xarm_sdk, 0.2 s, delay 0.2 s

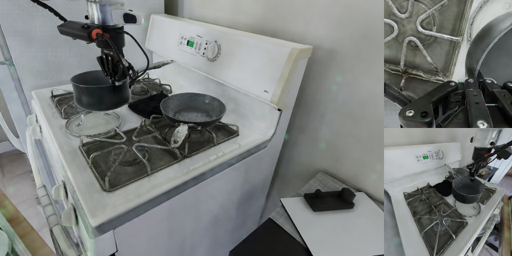R 432 78 173, -2 -4 -100, 3 100 -4, 5. Camera 65 -472 437, 68 51 -52, 62 -78 5
arm.set_servo_cartesian([431.9, 77.9, 172.7, -177.9, -0.9, 178.2])
arm.set_gripper_position(44)

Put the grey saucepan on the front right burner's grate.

arm.set_servo_cartesian([418.1, 3.5, 185.0, -179.9, 0.1, 185.7])
arm.set_gripper_position(0)
